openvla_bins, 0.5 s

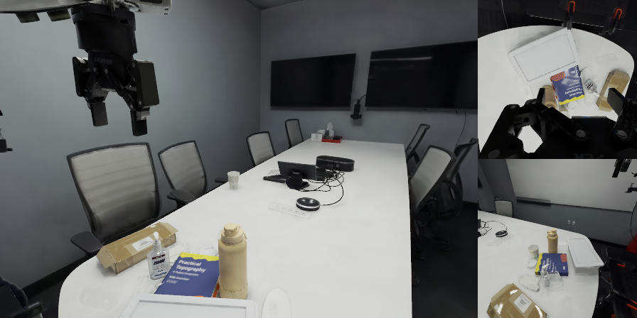R -189 -45 367, -6 93 36, -89 -21 41, 88. Camera 638, -1 -97 -26

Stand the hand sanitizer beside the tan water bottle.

119 148 162 127 111 122 254
